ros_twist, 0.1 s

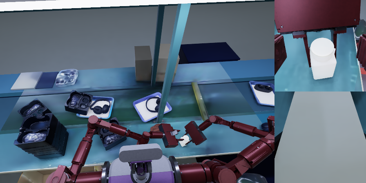R 299 -390 54, -15 53 -84, -96 -28 -1, 50. L 290 -318 188, 12 -88 -46, -99 -14 0, 62. Camera -128 17 1215, 65 -4 -76, -7 -100 -1

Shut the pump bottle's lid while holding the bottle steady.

right_twist: {linear: {x: 0.013, y: -0.018, z: 0.006}, angular: {x: 0.00, y: 0.00, z: 0.00}}
right_gripper: {position: 0.010}
left_twist: {linear: {x: 0.000, y: 0.000, z: 0.000}, angular: {x: 0.00, y: 0.00, z: 0.00}}
left_gripper: {position: 0.062}
